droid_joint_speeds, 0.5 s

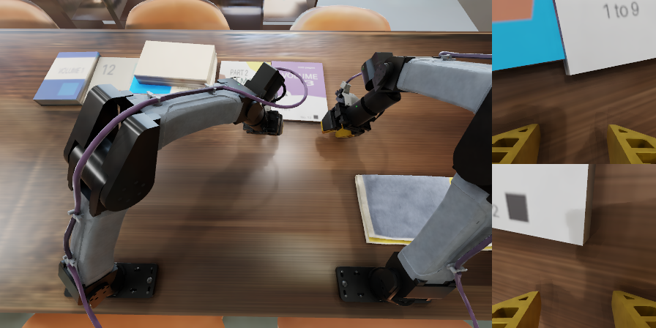R joints 0 122 87 -53 -21 0, 403 -253 21, 3 35 -93, 0 -93 -35, 45. L joints -41 134 103 -31 4 -30, 413 -61 20, 30 -36 -88, -24 -92 30, 44. Camera 54 1 554, 41 1 -91, 1 -100 0

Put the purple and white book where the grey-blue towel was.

[0.00, -0.06, -0.10, -0.01, 0.01, 0.00, 0.51, -0.02, -0.07, -0.07, -0.07, -0.02, -0.03, 0.52]
